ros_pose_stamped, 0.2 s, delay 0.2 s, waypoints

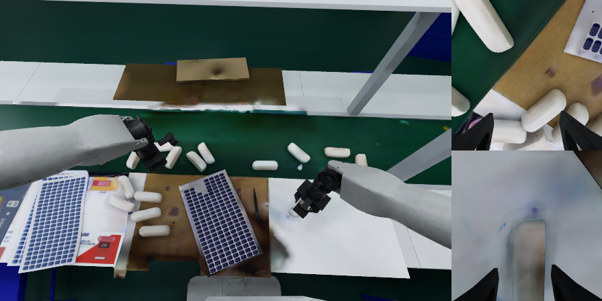R 404 -238 57, -16 15 -98, 71 70 -1, 48. L 532 307 140, 1 -2 -100, -80 -60 0, 59. Base. Head 0 60. Camera 163 60 874, 50 -1 -86, 0 -100 1
right_pose: {position: {x: 0.4036, y: -0.2381, z: 0.0567}, orientation: {x: -0.385, y: -0.917, z: -0.037, w: 0.101}}
right_gripper: {position: 0.0475}
left_pose: {position: {x: 0.5315, y: 0.3071, z: 0.1402}, orientation: {x: 0.895, y: -0.446, z: 0.009, w: 0.006}}
left_gripper: {position: 0.0592}
base: {forward: 0.0000, left: 0.0000, turn_left: 0.000}
head: {pan: 0.000, tilt: 1.055}

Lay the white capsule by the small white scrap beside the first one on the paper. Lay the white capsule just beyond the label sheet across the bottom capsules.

right_pose: {position: {x: 0.4522, y: -0.2443, z: 0.0879}, orientation: {x: -0.481, y: -0.870, z: -0.054, w: 0.096}}
right_gripper: {position: 0.0617}
left_pose: {position: {x: 0.5522, y: 0.2836, z: 0.1346}, orientation: {x: 0.831, y: -0.556, z: 0.015, w: 0.011}}
left_gripper: {position: 0.0539}
